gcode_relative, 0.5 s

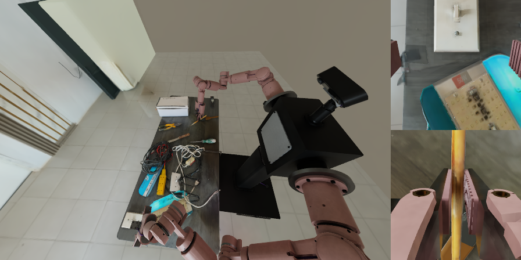R 445 -340 70, 5 4 -100, 73 -69 0, 10. L 654 420 126, 50 0 -86, 0 -100 0, 80. Camera 390 376 865, 7 -60 -80, -99 -12 0

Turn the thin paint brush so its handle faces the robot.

T1 G91 G1 X4.1 Y0.6 Z-15.6 A0.1 B0.3 C-35.8 S0.0
T2 G91 G1 X0.0 Y0.0 Z0.0 A0.0 B0.0 C0.0 S81.4
